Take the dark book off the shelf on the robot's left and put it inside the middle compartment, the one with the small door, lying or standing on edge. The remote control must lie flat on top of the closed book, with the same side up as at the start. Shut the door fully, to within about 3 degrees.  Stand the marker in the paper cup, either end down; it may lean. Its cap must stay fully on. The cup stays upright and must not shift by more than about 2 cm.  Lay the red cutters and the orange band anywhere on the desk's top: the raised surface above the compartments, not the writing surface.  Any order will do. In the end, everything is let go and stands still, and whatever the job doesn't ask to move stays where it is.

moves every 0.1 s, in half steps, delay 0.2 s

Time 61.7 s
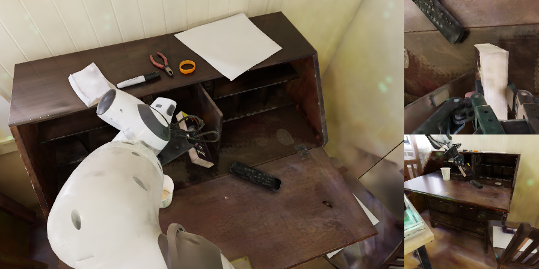C557 R492683358552584515420554476030e482572245

R489526551
R491526545
R492524539
R494520533
R496520530
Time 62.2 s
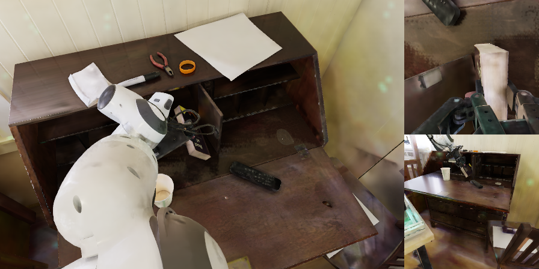C557 R489687367553583517420555477030e479578251

R497520526
R498520524
R497518520
R497520514
R498524508
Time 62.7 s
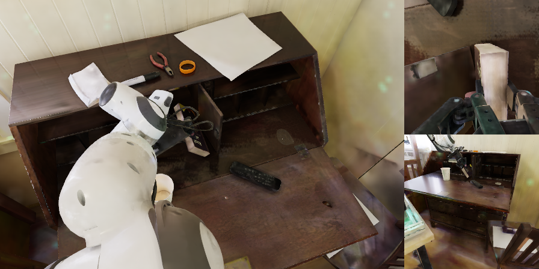C557 R489689371553583517420555477030e478582254

R499526506
R499522504
R499518504
R499512506
R499510506
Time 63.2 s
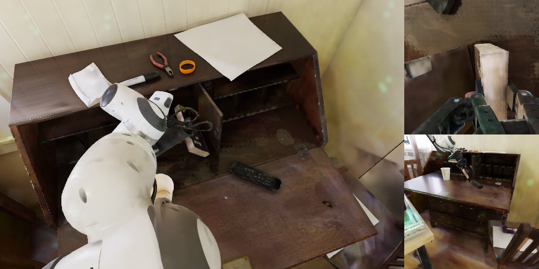C557 R489691371553583516420556477030e478584255

R499508506
R499510504
R499510504
R500508502
R500508502
R498506500
